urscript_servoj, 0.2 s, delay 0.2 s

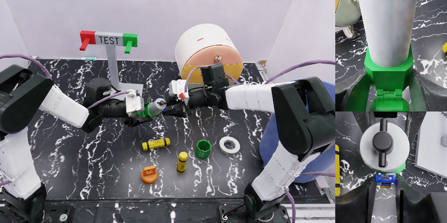R joints 22 90 49 0 -59 -66, 309 -49 130, 6 94 -34, 87 12 47, 22. L joints -29 102 39 45 48 42, 323 5 97, 20 -96 -19, -88 -9 -47, 46. Camera -254 -10 708, 69 -6 -72, -2 -100 6
servoj([0.3754, 1.5670, 0.8531, 0.0006, -1.0329, -1.1486]) # right
rq_move(192) # right
servoj([-0.5028, 1.7878, 0.6864, 0.7781, 0.8369, 0.7356]) # left
rq_move(121) # left

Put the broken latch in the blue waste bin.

servoj([0.2202, 1.4242, 0.9979, -0.4312, -1.0382, -1.1217]) # right
rq_move(255) # right
servoj([-0.5028, 1.7878, 0.6864, 0.7781, 0.8264, 0.7357]) # left
rq_move(153) # left
